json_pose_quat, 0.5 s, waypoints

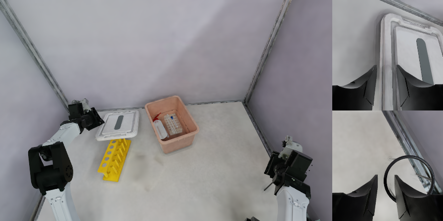R 229 -470 122, 68 -37 -64, -48 -88 0, 30. L 581 346 89, 77 -9 -63, 17 -92 35, 35. Camera -76 -19 853, 68 -2 -73, -6 -100 -3
{"right": {"position": [0.229, -0.470, 0.122], "rotation": [0.106, 0.877, -0.222, 0.413], "gripper": 0.030}, "left": {"position": [0.581, 0.346, 0.089], "rotation": [0.123, 0.891, 0.154, 0.410], "gripper": 0.035}}

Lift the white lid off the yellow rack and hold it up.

{"right": {"position": [0.231, -0.470, 0.121], "rotation": [0.106, 0.875, -0.220, 0.418], "gripper": 0.031}, "left": {"position": [0.581, 0.346, 0.076], "rotation": [0.125, 0.893, 0.151, 0.405]}}
